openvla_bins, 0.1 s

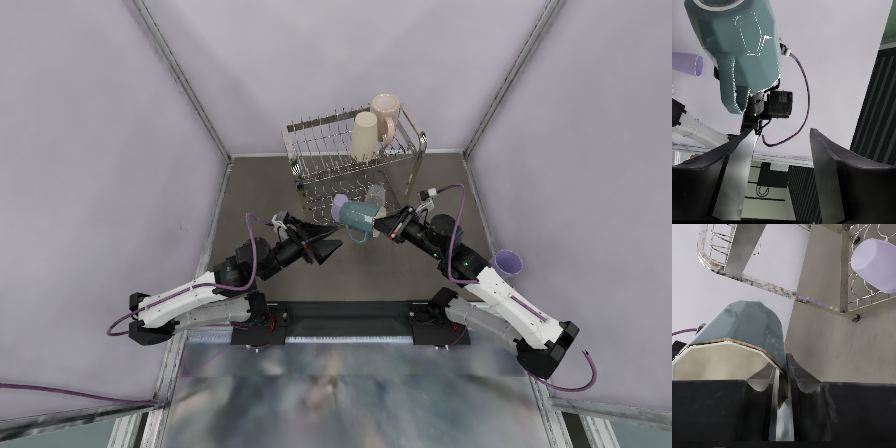R 111 -5 743, -69 -52 49, 44 23 87, 7. L -5 27 641, 80 -53 28, -18 -66 -73, 53. Camera 965, -3 -49 -87

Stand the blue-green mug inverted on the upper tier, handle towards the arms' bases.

128 128 128 128 128 128 0 128 128 128 128 128 128 146
